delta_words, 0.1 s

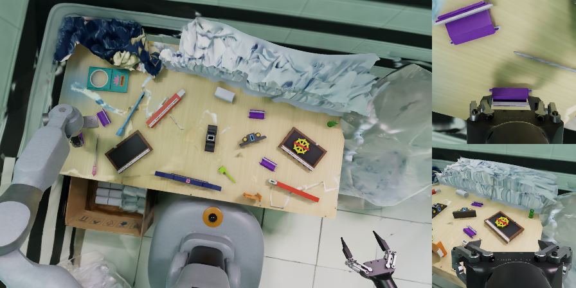R 443 721 -243, -17 58 80, 98 0 21, 102. L -623 961 92, -44 89 -11, 23 0 -97, 65. Camera 987, -1 100 6, 100 1 0

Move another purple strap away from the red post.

L right 1 down 6 tipaway 0 close 41
